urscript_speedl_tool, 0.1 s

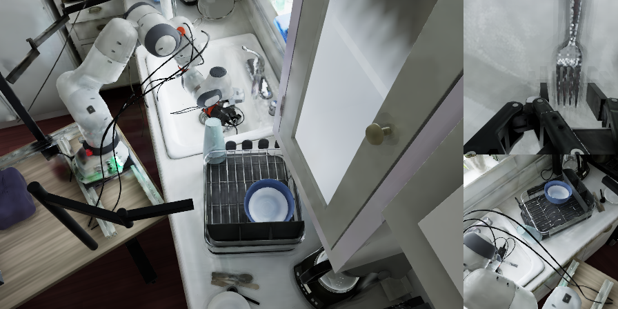R -4 1361 1050, 16 99 2, -74 11 67, 45. Camera 1201, 0 84 54, 100 0 0

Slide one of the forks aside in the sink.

speedl(in_tool([-0.001, 0.001, -0.005, 0.00, 0.00, 0.00]), a=5)
rq_move(138)
